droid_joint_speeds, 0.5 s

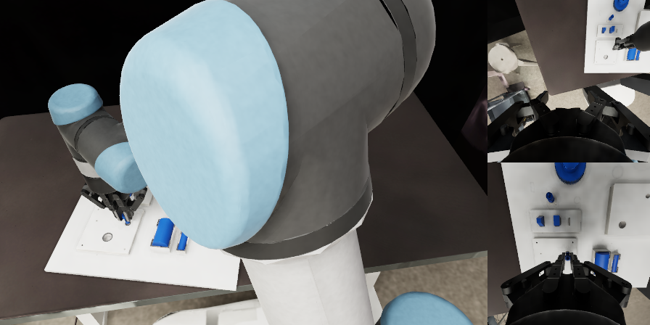R joints -145 -67 110 -132 -91 51, 374 178 54, 1 -1 -100, -27 -96 0, 11. L joints -172 -113 122 -100 -90 24, 299 430 251, 0 0 -100, -26 -96 0, 85. Camera -127 -14 708, 67 -8 -74, -15 -99 -2

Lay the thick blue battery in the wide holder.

[0.00, -0.01, 0.00, 0.01, 0.00, 0.00, 1.00, 0.00, 0.00, 0.00, 0.00, 0.00, 0.00, 0.00]
